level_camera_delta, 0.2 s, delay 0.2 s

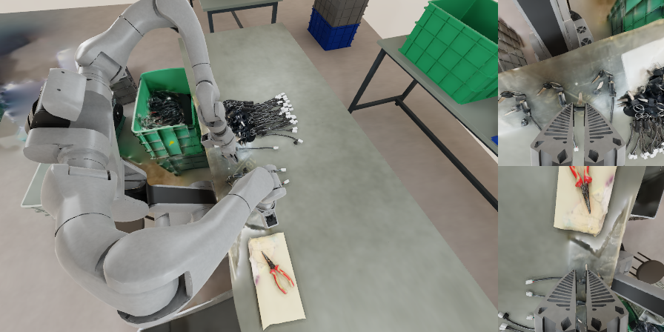R 33 821 288, -7 98 16, -93 0 -36, 22. L -62 869 552, 20 98 5, 1 -5 100, 24. Camera 949, 1 86 51, 100 -1 0

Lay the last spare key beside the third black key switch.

R500500500500500500501 L510508451500519499476
